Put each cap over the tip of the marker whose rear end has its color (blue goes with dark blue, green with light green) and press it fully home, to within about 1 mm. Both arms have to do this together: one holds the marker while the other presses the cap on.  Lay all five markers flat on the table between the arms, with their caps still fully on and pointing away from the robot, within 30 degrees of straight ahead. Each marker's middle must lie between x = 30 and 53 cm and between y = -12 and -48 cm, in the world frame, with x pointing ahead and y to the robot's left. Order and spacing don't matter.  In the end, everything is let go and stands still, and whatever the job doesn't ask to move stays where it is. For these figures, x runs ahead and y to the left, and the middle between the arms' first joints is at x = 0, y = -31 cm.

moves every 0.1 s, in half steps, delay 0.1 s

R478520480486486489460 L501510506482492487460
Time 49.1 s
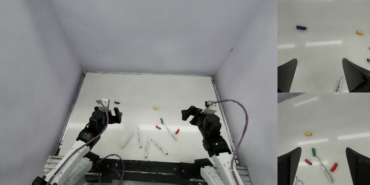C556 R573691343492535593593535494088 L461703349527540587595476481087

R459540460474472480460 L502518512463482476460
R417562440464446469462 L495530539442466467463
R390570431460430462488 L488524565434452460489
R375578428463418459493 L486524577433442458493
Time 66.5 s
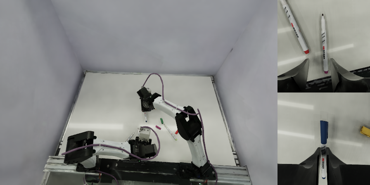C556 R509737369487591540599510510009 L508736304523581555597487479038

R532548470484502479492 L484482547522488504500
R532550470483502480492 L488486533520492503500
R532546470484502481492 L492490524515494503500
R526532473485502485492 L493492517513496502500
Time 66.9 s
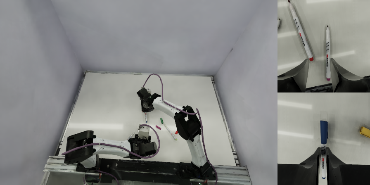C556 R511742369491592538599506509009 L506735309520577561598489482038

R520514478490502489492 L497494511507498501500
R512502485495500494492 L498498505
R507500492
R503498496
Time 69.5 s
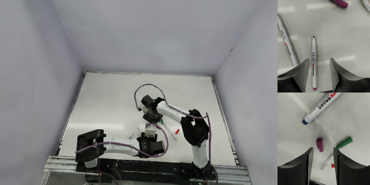C556 R528738343498600507560496580038 L516734312518575564598490483038

R489490492500494509500
R490490494499494507500
R491492496501496506500
R495498498
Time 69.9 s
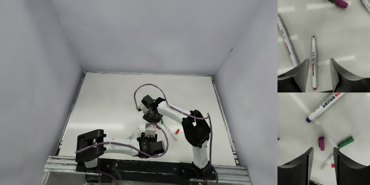C556 R527737342494600506558498581038 L516734312518575564598490483038

hold
hold
hold
hold
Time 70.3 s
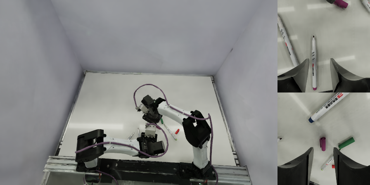C556 R527736342493600507558499582038 L516734312518575564598490483038

hold
R509522495495498494500 L492522497499500507500
R515542490490494489500 L487542496498500514500
R519552488486494487500 L482550496498500517500
R518562486484496486500 L482548496498500517500
R516558487485498488500 L487530498499500512500
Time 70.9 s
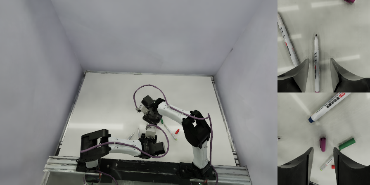C556 R528739341495600504556499583038 L514740311513577563599498483038

R515546490487500489500 L489520497499500507500
R512532492491500491500 L492510497
R509526495492500493500 L495504498
R509526495495500494500 L496504497
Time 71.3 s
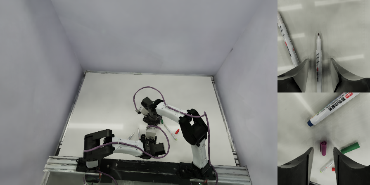C556 R528742341497600502555500583038 L513742311511577563599500483038

R509526495495500494500 L495504498
R509526495493502495500 L496504497
R509522495495502494500 L495504498
R507516496495500496500 L495504498
R502504499 L495504498
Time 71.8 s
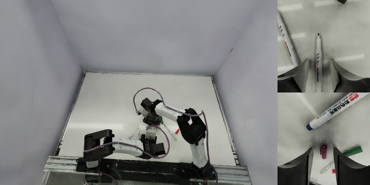C556 R529745340499600499555501583038 L513742311511577563599500483038

L495502498
L496504500
L496502500
L496502500
L496502500
R501500502500500500462 L496502500501500502462
R501500502500500500462 L497502499501500502462
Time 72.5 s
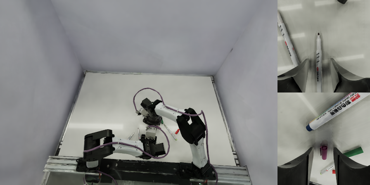C556 R529745340500600499555501583025 L513742311511577563599500483025

R500500500500500500476 L496502500501500502476
R500500500500500500488 L496502500501500502492
R500500500500500500488 L496502500501500502492
R500500500500500500488 L496502500501500502492
R494474505507500505490 L505476502501500493492
R489446513513500511490 L513450502502500483492
R479410520524508519490 L528418490497512472492
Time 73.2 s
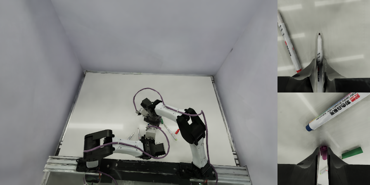C556 R529745340500600499555501583013 L513742311511577563599500483009

R472376528534514530490 L545388479490522463492
R468372542535538538490 L553380486473544456492
R471390553534558543490 L549392495459564456492
R482424561526584550490 L517416554455578451492
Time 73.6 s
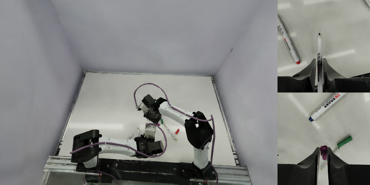C556 R526732343489599512561497580013 L515731309526579556596486475009

R494446571522600556490 L489428605454586443492
R500452574518610565490 L473444638465588433492
R496444579520612573490 L475444648478588423492
R488436585523610583490 L497454637493582422492
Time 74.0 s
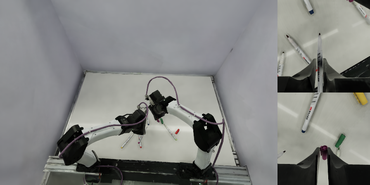C556 R528729352478593528591510539013 L504727332553581523582456464009

R485432589524608589490 L511460634502572427492
R483428590523604596490 L538446613516558435492
R483422592523600601490 L550434591525546444492
R481416593522594608490 L548430554527534457492
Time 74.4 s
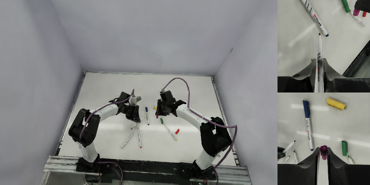C556 R531728361468582547591541491013 L501731349572569503563436455009

R481408593522590612490 L539434536525526465492
R483422576518580608490 L529444526522518473492
R486436559514570601490 L525448527519514476492
R474448532511548582490 L525450530518512479492
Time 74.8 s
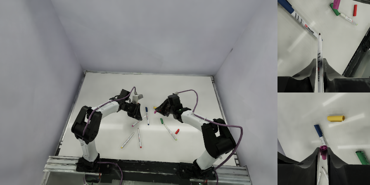C556 R531728367461567563556572459013 L504729350576565499556434450009

R464456514511530564490 L523450531518510479492
R465452516513516543490 L519456528518508482492
R475454517513508529490 L512470519511506486492
R480458517513504520490 L504484507505502493492
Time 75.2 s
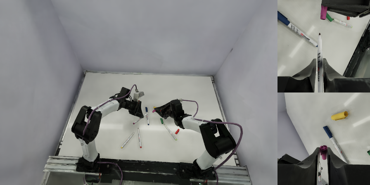C556 R529727368456558568534581452013 L507724353581559501549434443009

R485464515512502514490 L502490504
R489470513510502511490 L501496502
R491474509509502509490
R492478506508500507490
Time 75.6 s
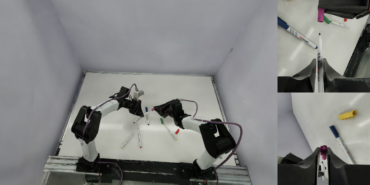C556 R528725369455555571530584454013 L507723354582557501547433442009

R493484504505500504490
R496490502
R498494501
R500494500
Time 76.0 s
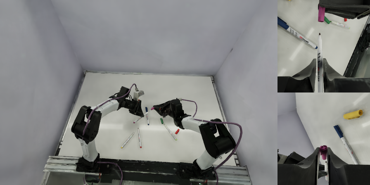C556 R528723369454553571528585455013 L507723354582557501547433442009

R500496500
R500496500
R500496500
R500496500
R500496500
R501496502
R500496500
R501496502
R501496502
R500500500
R502504499
R502504499
R502504499
R502504499
R502504499
R502504499
R502504499
hold
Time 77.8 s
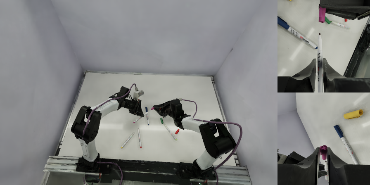C556 R527724369454552572528585455013 L507723354582557501548434442009

hold
hold
hold
R501504502
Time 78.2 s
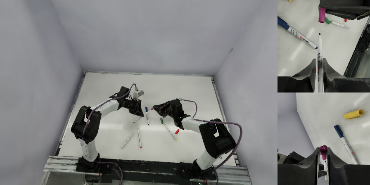C556 R527723369454552572528585456013 L507723354582558501548434442009

hold
hold
hold
hold
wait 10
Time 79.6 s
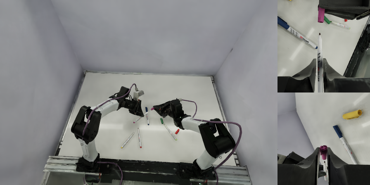C556 R528724369454553571528585456013 L507723354582558501548434442009

hold
R488498495500496500490
R478498489500494500490
R469498484501492502490
R462498479501490502490
R461498477501488502490
R463498476500488500490
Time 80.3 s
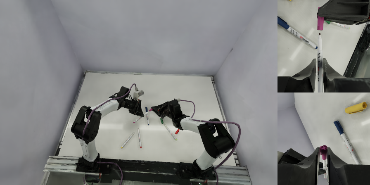C556 R523724367451552569530585457013 L507723354582558501548434442009

R466500477500490500490
R467500476500490500490
R472500481500492500490
R478500484500492500490
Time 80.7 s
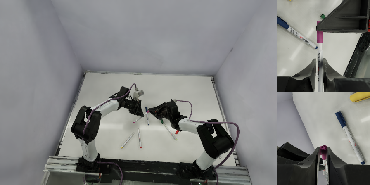C556 R518724364447552567532585459013 L507723354582558501548434442009

R480498483499492503490 L503496505504500498492
R476498479497490504490 L505494509507500496492
R471498474497488504490 L506492512509500495492
R468498469496484505490 L509488518511500494492
R468498469496484505490 L509490518511500494492
R469498471496486505490 L509490518511500494492
R469498471496486505490 L508490516511500494492
R469498471496486505490 L509488518511500494492
R469498471496486505490 L509490518511500494492
R470498473496486505490 L507490517511500494492
R473498474496486505490 L507490517511500494492
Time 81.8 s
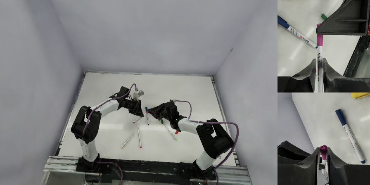C556 R518724363447552567533585459013 L506723353582558501548434443009

R475498474496488505490 L508490516511500494492
R480498479496488505490 L508490516511500494492
R486500482497490504490 L506492512509500495492
R486500482497490504490 L506492512509500495492
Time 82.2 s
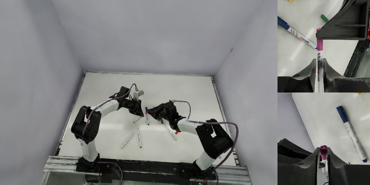C556 R516724362446552566533585460013 L507723354582557501548434442009

R486500482497490504490 L506492512509500495492
R487500484497490504490 L506492512509500495492
R487500484497490504490 L506492512509500495492
R487500484497490504490 L506492512509500495492
R486500482497490504490 L506492512509500495492
R486500482497490504490 L506492512509500495492
R487500484497490504490 L506492512509500495492
R486500482497490504490 L506492512509500495492
R494500492498496501526 L503496505504500498492
R500500500500500500526 L499500498500500500492
R503504494497500499523
R534510514498512492500 L490510480488502504492
R562516490492514484500 L491512478487502505492
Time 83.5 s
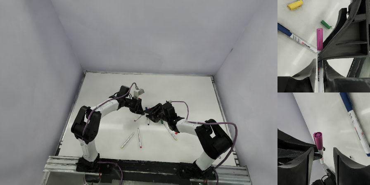C556 R512724358440552561534586461037 L508721356583555505546436439009

R585522460485512476500 L491512478487502505492
R622524432476510458500 L469526514501472524492
R646524420473508444500 L447538550515442542492
R674522437471512427500 L422546558525414561492
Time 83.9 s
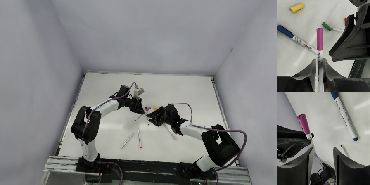C556 R518723347441562552544579456037 L507721361581557515553442438009

R697534445467512414500 L401556552531398572492
R704546455457512408500 L409568534529402573492
R704546459453508405500 L415576528526406572492
R696556473450510416500 L425598516516424566492
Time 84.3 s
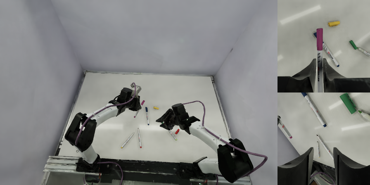C556 R537723340461583540565556448037 L501721369550566556586471457009

R688570481444514423500 L429618503504440561492
R663580481449514436500 L431632488490458550492
R638576476458510445500 L431634475480470544492
R606548479475508457500 L436612468478480536492
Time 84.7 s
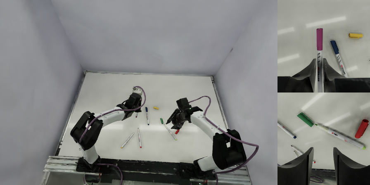C556 R553733337481597518574526438037 L498729372526568569596489474009

R586524492489508465500 L446594465479486529492
R573510502498510470500 L451586462480490526492
R572506508499512471500 L455586460478492527492
R570506509500514473500 L454582459477494525492
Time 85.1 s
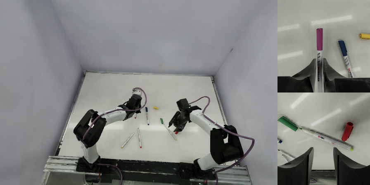C556 R555736335484598513577521439037 L497732373522569569597491478009

R570506509500514473500 L456578458479494524492
R563506508500514473500 L456574458479494524492
R546506506501508477500 L456572459481494524492
R531504504502504481500 L456572458479494524492
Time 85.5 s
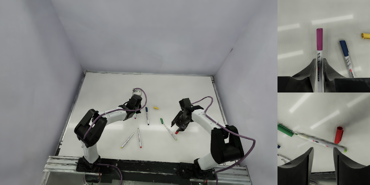C556 R560736336490599513575516436037 L497733373522569569597492478009

R522504504502504486500 L456572458479494524492
R515502503502502490500 L459566460480494522492
R509502504502502495500 L466550466482496518492
R504502503 L477526478489498513492
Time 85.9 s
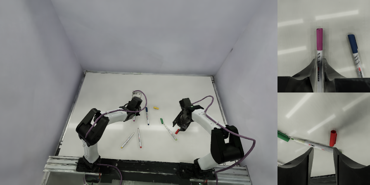C556 R563736336496599513575512435037 L493739370516574566598497480009

L487508489494500505492
L495502494
hold
hold
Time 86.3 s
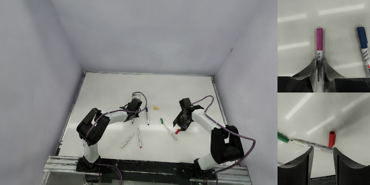C556 R563736336497599514575511435037 L491742368513577563598500481009

hold
R499500498 L499498498500500500520
R503500496 L499498498500500500520
R503500494 L505468504506500495518
R503502494 L511438512514500488500
R501502493 L505412502513494482500
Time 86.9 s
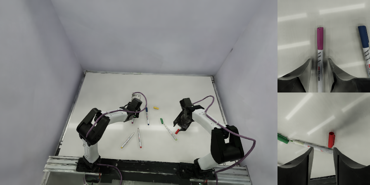C556 R564736336497599514574511434037 L491741367512577563598500481028

R500502491 L501392493511490478500
R498502492 L504408455493478477509
R498502492 L508436419475470477509
R498502492 L525474374457462482507
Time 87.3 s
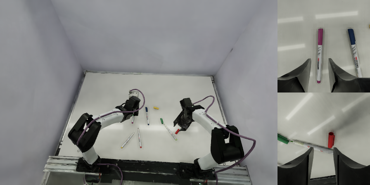C556 R564736336497599514574511434037 L491729363514575564599491488036

R498500492 L537488350450458486500
R498500496 L552498344454460490500
R497496499 L555506350460466496500
R498496501 L539520385471472501500
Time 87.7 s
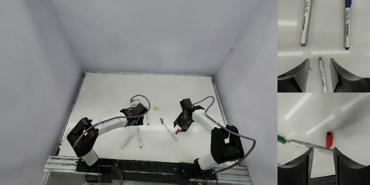C556 R564737335497599512575510434037 L498731338510589545599487504037

R499496503 L523534418480478506500
L507530461488482506500
L501518488495486503500
L498504501498492501500
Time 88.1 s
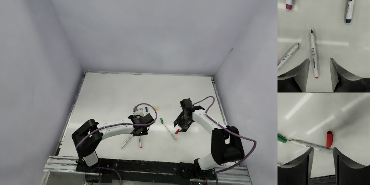C556 R564737335497599513575511435037 L501735327505593538599491511037

L503500505
L500500504
L500500504
L500500504
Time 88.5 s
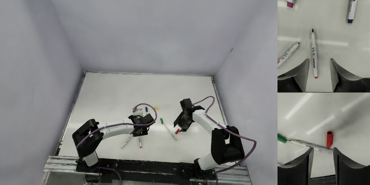C556 R564737335497599513575511435037 L501735327504593538599490513037

L500500504
L503498505
L503498505
L503496505
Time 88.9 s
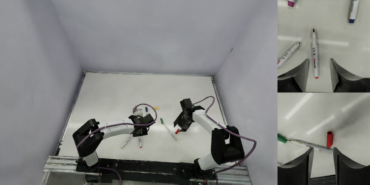C556 R564737335497599513575511435037 L501736326503593537599491513037

L505494506
L505494506
L503494505
hold
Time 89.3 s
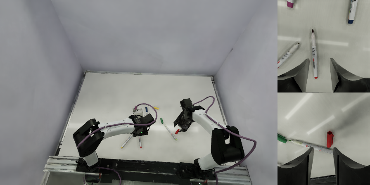C556 R564737335497599513575511435037 L502735327504593538599490513037

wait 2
R500520491490502498500 L490520498497500506500
R499540485482502496500 L484540495493500513500
R501550479478502496500 L481550494490500516500
R501552477475502495500 L480552492490500516500
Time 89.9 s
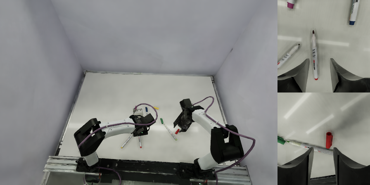C556 R565740334498600508575507434037 L501739327500593536599495514037

R502536481483502498500 L486536494495500512500
R500524487487502498500 L490522494497502506500
R498514492493502499500 L493512495
R498512492493502499500 L494508497
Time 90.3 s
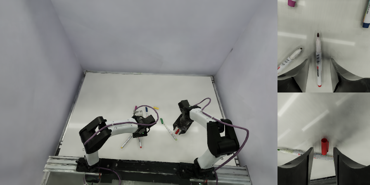C556 R565744333499600503575503434037 L499742326496594534599499514037

R498510492 L494508497
R498508492 L494508497
R499508494 L494508497
R499508494 L494508497
R499508494 L494508497
R498504496 L495508496
